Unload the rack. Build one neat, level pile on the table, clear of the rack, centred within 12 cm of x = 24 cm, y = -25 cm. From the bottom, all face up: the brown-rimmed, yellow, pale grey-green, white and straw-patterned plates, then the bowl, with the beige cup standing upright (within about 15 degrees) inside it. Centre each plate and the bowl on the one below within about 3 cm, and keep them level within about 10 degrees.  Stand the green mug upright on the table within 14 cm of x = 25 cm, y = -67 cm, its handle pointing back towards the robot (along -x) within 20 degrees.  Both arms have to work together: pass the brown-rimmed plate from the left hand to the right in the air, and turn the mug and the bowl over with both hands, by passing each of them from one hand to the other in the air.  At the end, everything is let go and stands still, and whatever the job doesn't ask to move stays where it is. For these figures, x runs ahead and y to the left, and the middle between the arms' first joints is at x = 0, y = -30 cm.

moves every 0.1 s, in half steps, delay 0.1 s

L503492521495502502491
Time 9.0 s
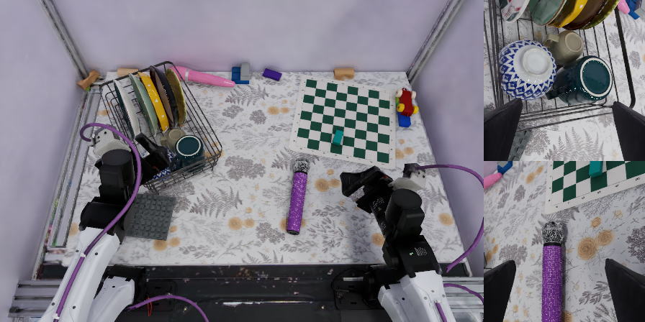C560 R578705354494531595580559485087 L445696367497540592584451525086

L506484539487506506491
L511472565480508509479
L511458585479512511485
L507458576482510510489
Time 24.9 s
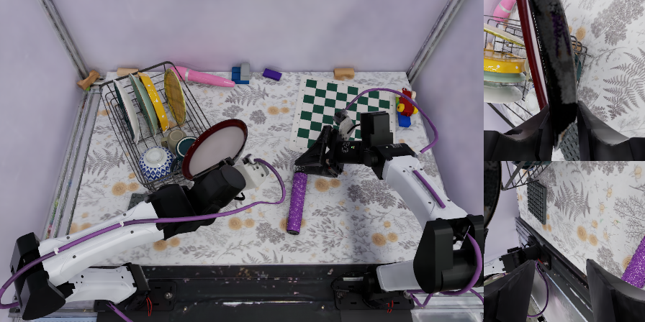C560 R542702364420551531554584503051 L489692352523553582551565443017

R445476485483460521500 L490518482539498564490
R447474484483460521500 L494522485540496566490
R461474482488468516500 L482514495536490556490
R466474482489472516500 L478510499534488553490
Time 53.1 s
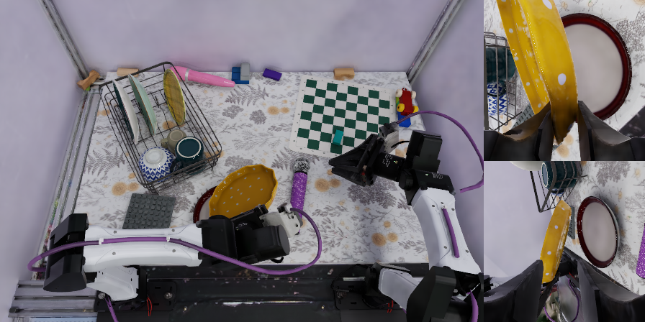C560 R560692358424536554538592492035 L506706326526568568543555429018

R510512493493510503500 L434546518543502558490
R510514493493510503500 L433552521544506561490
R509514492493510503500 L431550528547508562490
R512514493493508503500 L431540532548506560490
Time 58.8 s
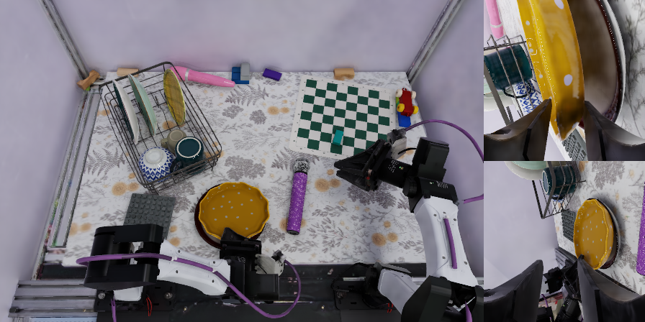C560 R563692357427535559535593488035 L496732327510553584498585447029

L481500447486502508500
L481500443485500506500
L475500443484498509500
L470502446483496512500
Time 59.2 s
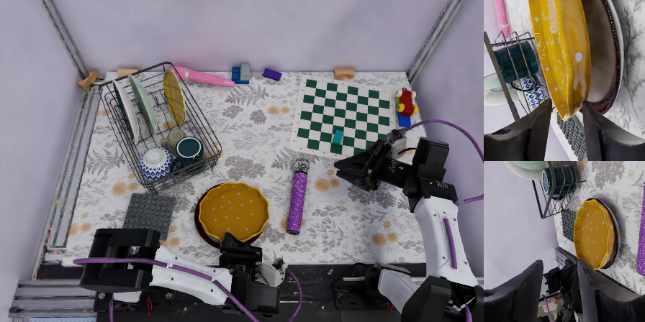C560 R563692357427535559535593488035 L497728322513550585498586449029

L464504444482492510500
L458512440477490508500
L453508438472480497500
L450504441469472490500
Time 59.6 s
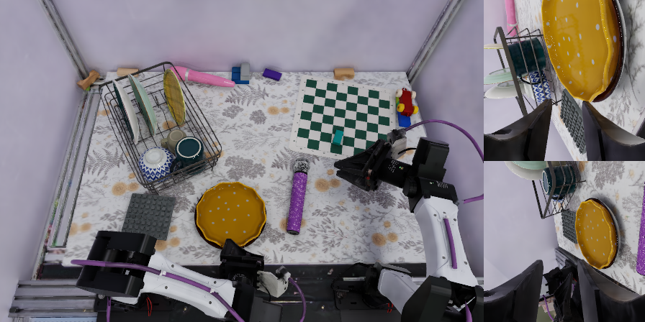C560 R563692357427535559535593488035 L498721316516548586502587451028

L445502459465464480500
L439502475464460477500
L433510501462458478500
L433512516459458476500
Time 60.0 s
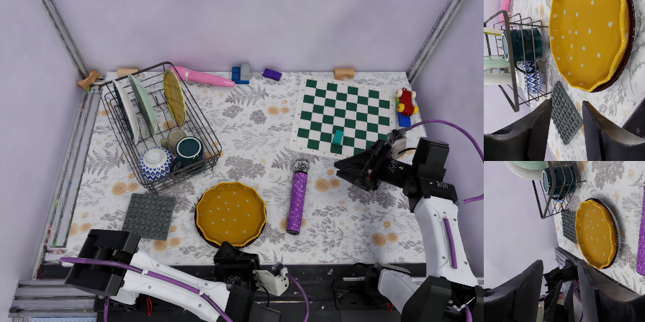C560 R563692357427535559535593488035 L496713313517548586524583450028

L434520538457458477500
L438526547458462479500
L451544528460474489500
L459556527460484494500
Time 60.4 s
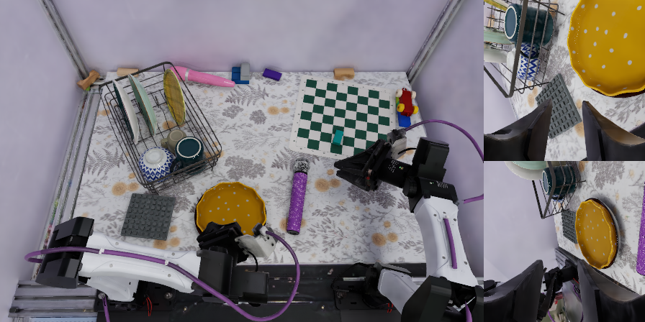C560 R563692357427535559535593488035 L488704324510549587553572454028

L471562528459488492500
L474562531458490490500
L480554539458492484500
L492556541459498481500
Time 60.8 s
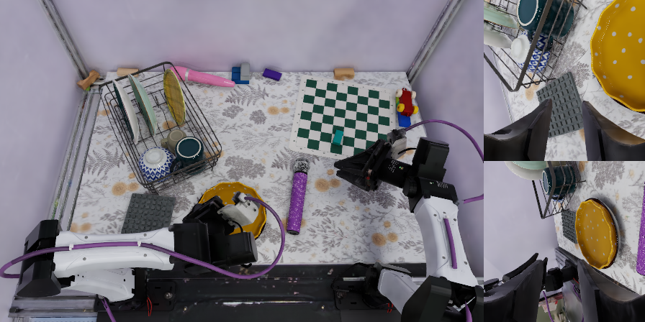C560 R563692357427535559535593488035 L480701334502550587566564461028

L499560538459502481500
L505560541460504478500
L513558545461508476500
L519558542462512473500
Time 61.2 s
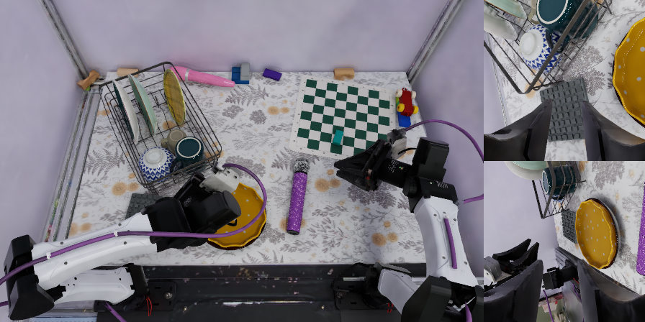C560 R563692357427535559535593488035 L472698345496553585577556469028

L523554547465512470500
L527548551467514464500
L531542556470514461500
L534534563473514457500
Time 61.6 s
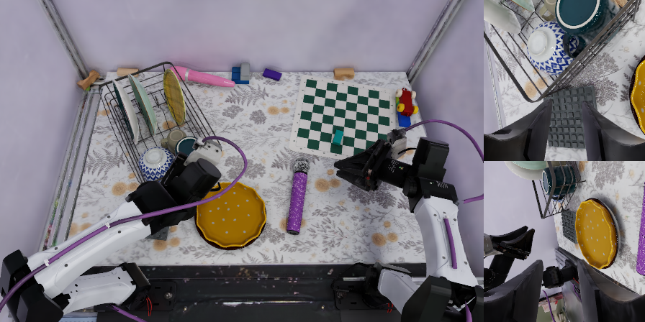C560 R563692357427535559535593488035 L464698355491557581585547476028

L540526570475516452500
L540522576476516451500
L536520578479516448500
L537518580481516447500
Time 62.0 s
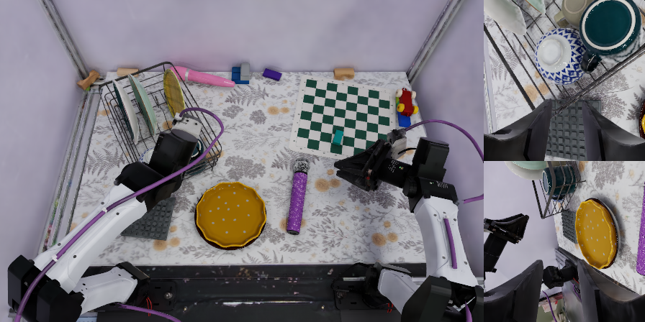C560 R563692357427535559535593488035 L457696366489562578592536485028

L536518578483516446500
L533514580485514446500
L532514582486514443500
L532512578488514442500
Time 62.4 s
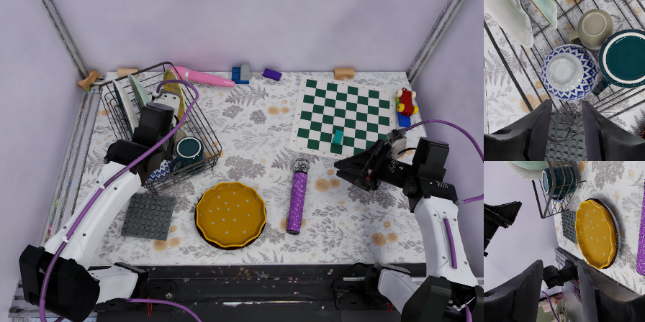C560 R563692357427535559535593488035 L450694377490565575597523493028

L529512577489512441500
L526512574490510439500
L528514569489510441500
L521514567489508439500
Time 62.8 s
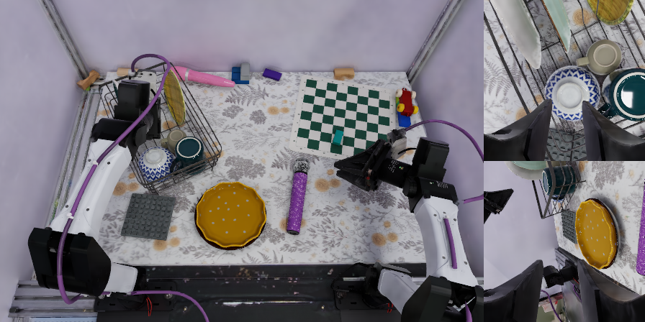C560 R563692357427535559535593488035 L442690388492566575600508503028

L520516561488508438500
L523518553487510440500
L524522544488510442500
L531524536488512444500
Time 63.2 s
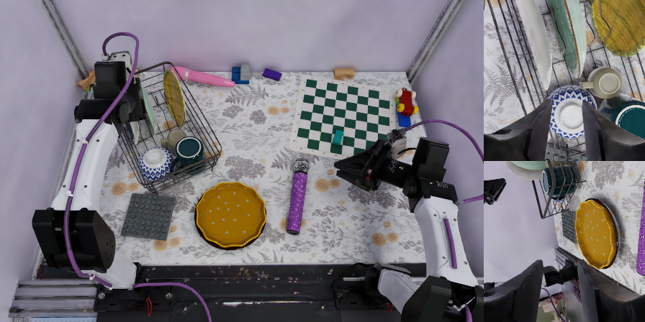C560 R563692357427535559535593488035 L434687398493567574599494515028

L536526532490514448500
L539528529491516449500
L544528526492518453500
L551530521492520458500
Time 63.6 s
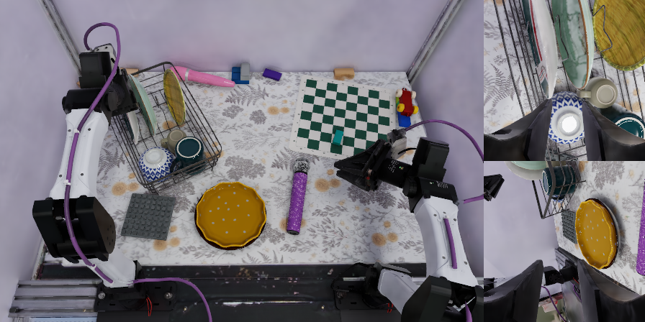C560 R563692357427535559535593488035 L429686401495568573596484522028

L555534522494522461500
L558538523495524465500
L558542527494524466500
L557542530496524467500
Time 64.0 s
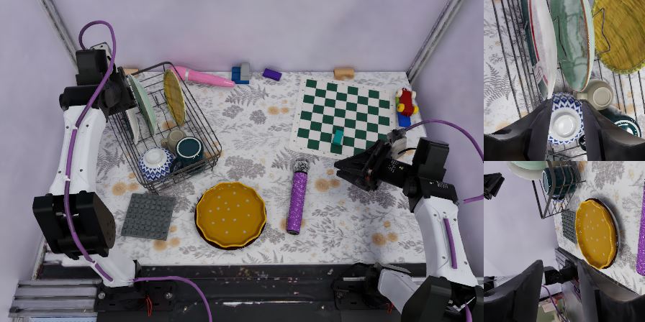C560 R563692357427535559535593488035 L429687402496569572595480524028

L557540530496524467500
L557534525499524468500
L556528523500526470500
L556526523500526470500
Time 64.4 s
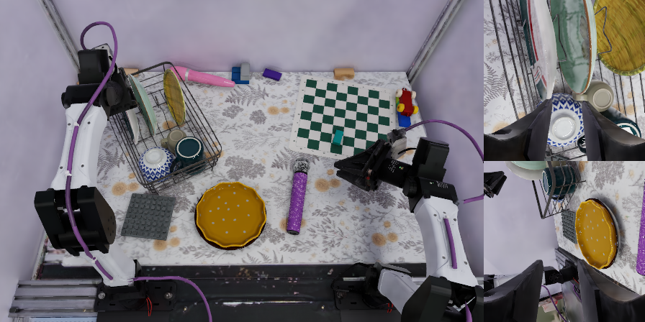C560 R563692357427535559535593488035 L429689403496570571594479525028

L555526522500526470500
L555526522500526470500
L557526521500526470500
L555522520501526471500
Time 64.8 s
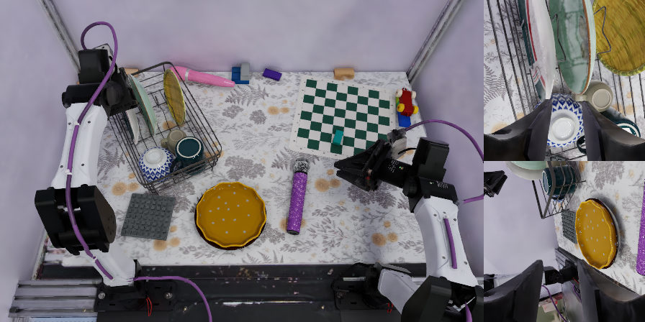C560 R563692357427535559535593488035 L429690404498571570594478525028

L552512514503524472500
L548498505505522476500
L544494500505520481500
L538496496502516484500
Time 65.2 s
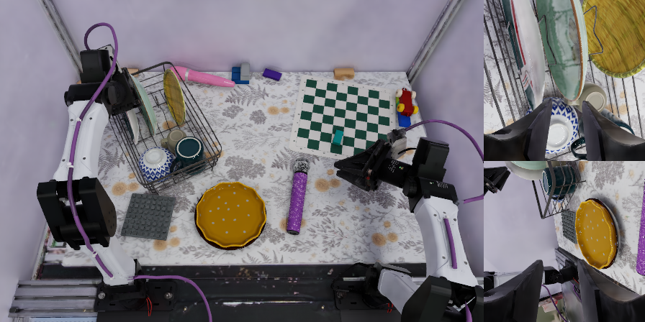C560 R563692357427535559535593488035 L432692407504571571594473521028

L532500493501514487500
L526502491500512489500
L520502491499508492500
L512498493498506496500
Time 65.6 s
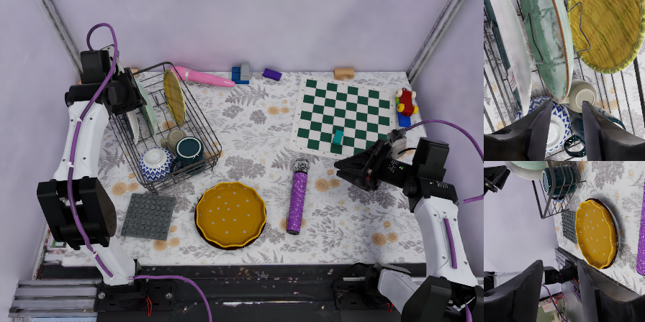C560 R563692357427535559535593488035 L435693407511570571593468517028

L507494495
L503494497
L500494496
L498494496
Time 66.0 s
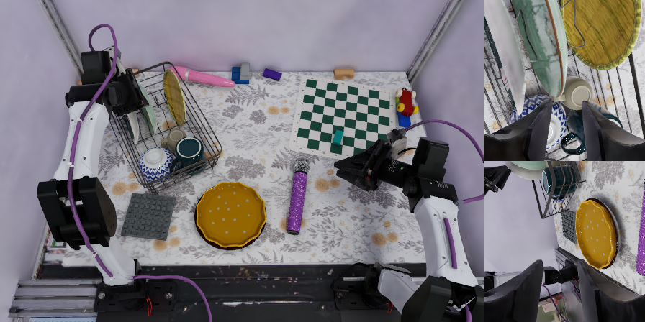C560 R563692357427535559535593488035 L436693407514570570593466515028

L498494496
L498494496
L498494496
L499494498
L498492501
L498492501
